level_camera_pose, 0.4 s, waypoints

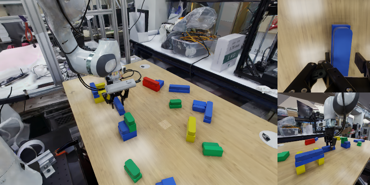R -137 480 606, -1 100 0, -91 -1 -42, 52. Camera 508, -3 56 83, 100 5 0
R466620401499600500409499458052

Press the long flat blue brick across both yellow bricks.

R467622403499600500409499458052
